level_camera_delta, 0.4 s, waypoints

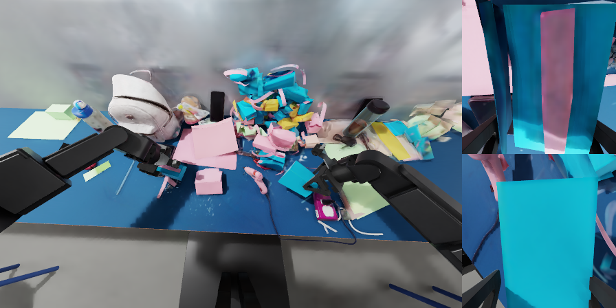R 279 482 170, -45 89 5, 68 30 67, 69. L -270 528 258, 1 99 16, -30 16 -94, 68. Base. Camera 602, 0 87 50, 100 0 0

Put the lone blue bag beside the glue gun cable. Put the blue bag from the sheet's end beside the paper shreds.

R369516422498461501498 L501501371503475495498 B500500500
